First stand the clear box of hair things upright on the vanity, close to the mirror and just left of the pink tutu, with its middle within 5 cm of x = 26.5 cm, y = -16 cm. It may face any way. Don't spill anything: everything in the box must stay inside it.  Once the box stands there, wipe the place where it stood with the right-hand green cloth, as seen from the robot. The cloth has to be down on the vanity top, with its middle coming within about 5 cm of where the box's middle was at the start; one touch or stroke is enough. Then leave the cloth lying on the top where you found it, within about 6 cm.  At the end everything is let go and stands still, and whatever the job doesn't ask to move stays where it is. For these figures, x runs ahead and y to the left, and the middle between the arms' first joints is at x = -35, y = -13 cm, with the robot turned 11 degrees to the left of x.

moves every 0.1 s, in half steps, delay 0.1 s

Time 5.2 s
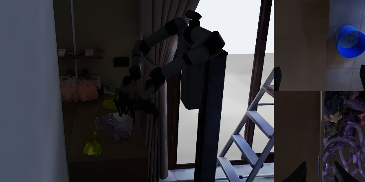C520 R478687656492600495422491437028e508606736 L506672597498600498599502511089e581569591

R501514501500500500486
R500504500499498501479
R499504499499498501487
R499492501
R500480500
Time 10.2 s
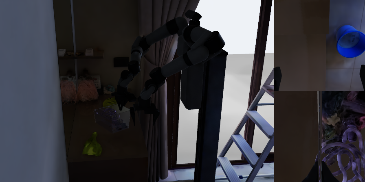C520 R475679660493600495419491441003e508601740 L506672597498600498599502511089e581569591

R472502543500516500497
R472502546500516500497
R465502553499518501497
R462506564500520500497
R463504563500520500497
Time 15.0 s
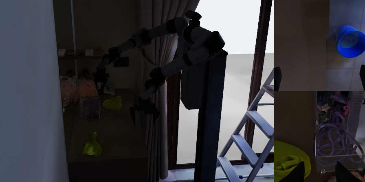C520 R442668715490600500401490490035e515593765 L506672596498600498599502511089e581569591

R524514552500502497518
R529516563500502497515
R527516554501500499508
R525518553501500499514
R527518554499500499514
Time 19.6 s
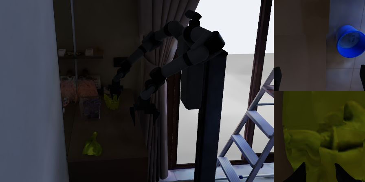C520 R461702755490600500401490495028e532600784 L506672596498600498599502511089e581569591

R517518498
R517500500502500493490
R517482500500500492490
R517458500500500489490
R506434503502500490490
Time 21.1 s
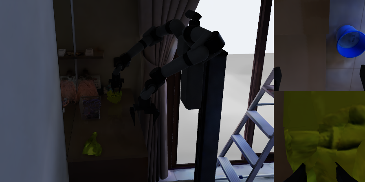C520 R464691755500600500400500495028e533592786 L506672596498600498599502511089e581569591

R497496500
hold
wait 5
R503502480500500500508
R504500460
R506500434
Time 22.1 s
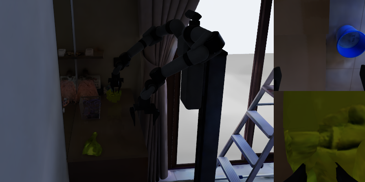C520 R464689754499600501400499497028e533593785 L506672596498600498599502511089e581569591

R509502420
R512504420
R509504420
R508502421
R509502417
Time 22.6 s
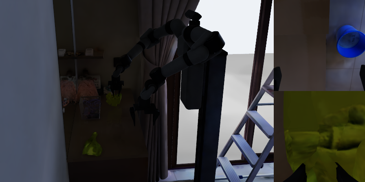C520 R465689737500600501400500497028e527596780 L506672596498600498599502511089e581569591

R507502444
R507504444
R504504438
R506506420
R504504441
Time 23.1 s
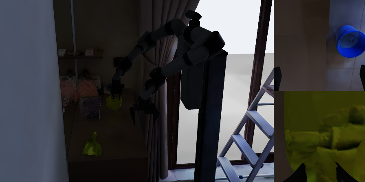C520 R466689720500600500400500496028e522600774 L506672596498600498599502511089e581569591

R503504448
R503506445
R503506422
R504506441
R503508445
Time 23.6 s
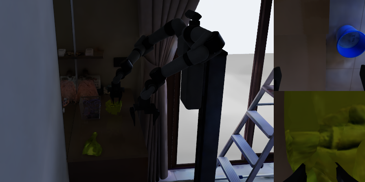C520 R467689704499600499400499495028e516605764 L506672596498600498599502511089e581569591

R500512445
R502510424
R509506439
R509508442
R502514443
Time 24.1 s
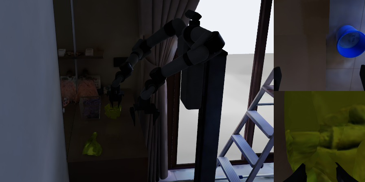C520 R466690690499600499400499495028e511608753 L506672596498600498599502511089e581569591

R505514424
R509508439
R507516444
R501530446
R506532439
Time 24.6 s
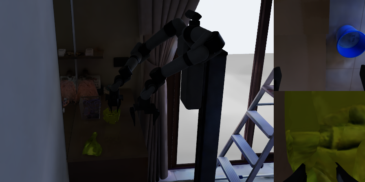C520 R465692677499600500400499496028e509612741 L506672596498600498599502511089e581569591

R510538435
R506548439
R510542458
R508530451
R509532439
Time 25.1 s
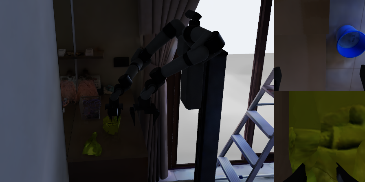C520 R465700665499600502400499497028e510617726 L506672596498600498599502511089e581569591

R513526427
R525522424
R526518423499496496500
R525518424499496496500
R526508426497496494500
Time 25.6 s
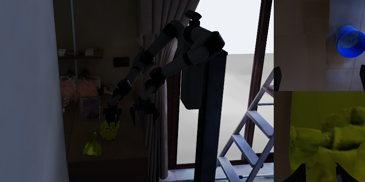C520 R464702650496600502400496497028e513617709 L506672596498600498599502511089e581569591

R526500429497496494500
R521470450497496494500
R518442467497496497500
R502436482
R490446495
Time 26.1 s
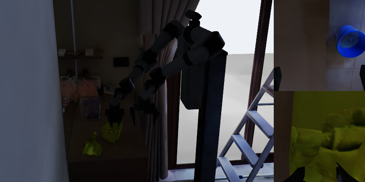C520 R468694637500600500400500495028e516612698 L506672596498600498599502511089e581569591

R499476501
R498496504
R500502503
R500504503
R501504501
hold
R502502520
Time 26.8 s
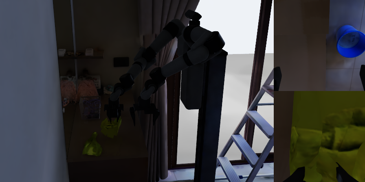C520 R467689637499600500400499495028e515609700 L506672596498600498599502511089e581569591

R503502538
R498502565
R494502580
R495504579
R495504579
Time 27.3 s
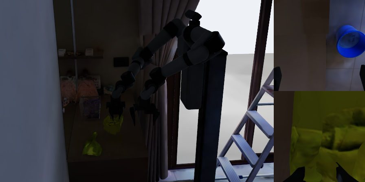C520 R469689648500600500400500495028e511612714 L506672596498600498599502511089e581569591

R499502578
R499500581
R494502555
R494502555
R501500559
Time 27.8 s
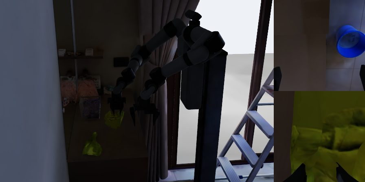C520 R470690665500600500400500495028e509613731 L506672596498600498599502511089e581569591

R502500578
R496502556
R497502552
R500498558
R501500576
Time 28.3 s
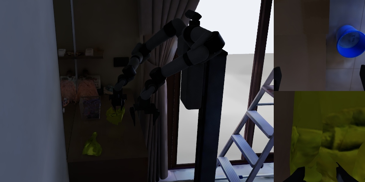C520 R471690678500600500400500495028e510612744 L506672596498600498599502511089e581569591

R496502554
R496502551
R497498552
R494500575
R491502555
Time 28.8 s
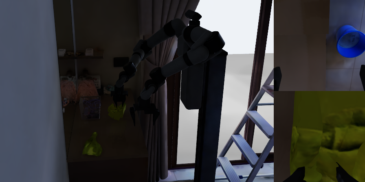C520 R472690694500600501400500495028e513609757 L506672596498600498599502511089e581569591

R492498549
R492496549e517474539
R485498572
R483496555
R487498551
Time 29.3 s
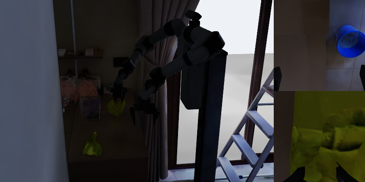C520 R470690709500600501400500496028e518604767 L506672596498600498599502511089e581569591

R486498552
R482498575
R483496552
R486496549
R486498552
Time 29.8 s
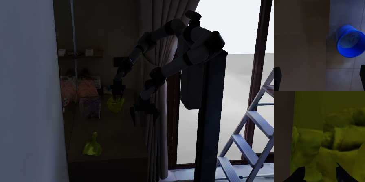C520 R468690723500600502400500496028e523600775 L506672596498600498599502511089e581569591

R482498575
R487498551
R487500551
R487500556
R484500573
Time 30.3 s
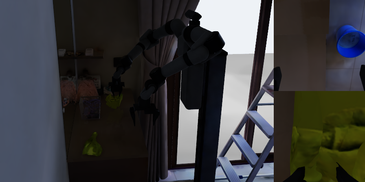C520 R465690735499600501400499494028e527597780 L506672596498600498599502511089e581569591

R490502556
R493510548
R490516553
R490518556
R493534551
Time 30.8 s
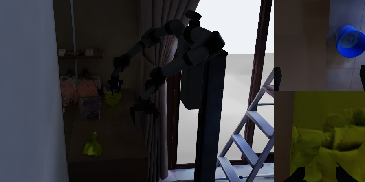C520 R463691749499600500400499495028e530595783 L506672596498600498599502511089e581569591

R495550524
R497554503
R499548493
R495526491
R499516493
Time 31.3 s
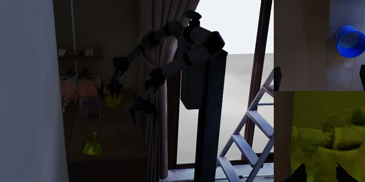C520 R462700756500600502400500496028e530600783 L506672596498600498599502511089e581569591

R504512493499498499526
R506510494499498499526
R504490496499498499526
R504468499499498499512
R500430500500498500524
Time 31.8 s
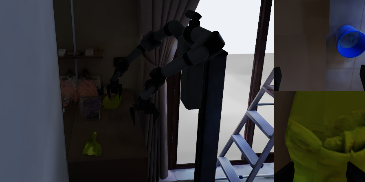C520 R462700755500600501400500496059e530599783 L506672596498600498599502511089e581569591

R493400501501500501519
R490408504500500503519
R493430507500502503510
R501468504500502500506
R501488499
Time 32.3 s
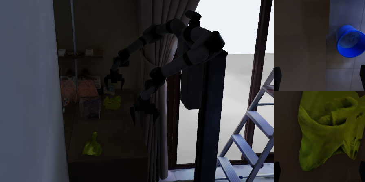C520 R461683755499600500400499495088e534589786 L506672596498600498599502511089e581569591

hold
hold
hold
hold
hold
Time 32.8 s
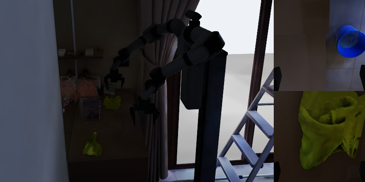C520 R461682755499600500400499495088e534589786 L506672596498600498599502511089e581569591

hold
hold
hold
hold
hold
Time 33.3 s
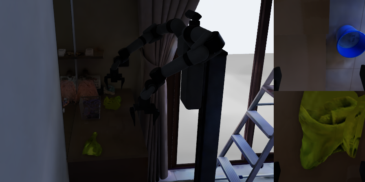C520 R461682755499600500400499495088e534589786 L506672596498600498599502511089e581569591

hold
hold
hold
hold
hold
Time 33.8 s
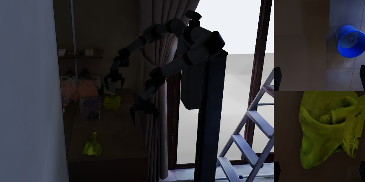C520 R461682755499600500400499495088e534589786 L506672596498600498599502511089e581569591

hold
hold
hold
hold
hold
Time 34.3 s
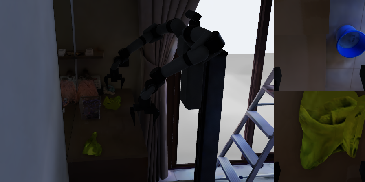C520 R461682755499600500400499495088e534589786 L506672596498600498599502511089e581569591

done
